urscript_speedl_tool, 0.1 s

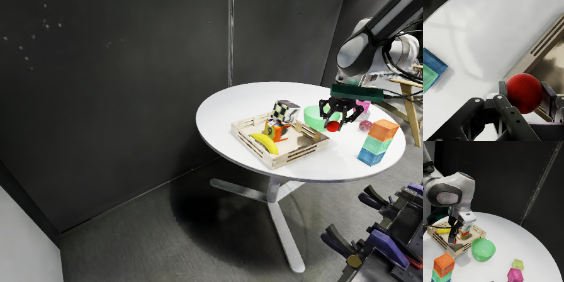R 435 406 650, -3 100 -2, -90 -2 43, 43. Camera 525, -2 57 82, 100 4 0

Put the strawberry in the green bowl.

speedl(in_tool([-0.095, 0.041, -0.034, -0.01, 0.04, -0.01]), a=5)
rq_move(246)
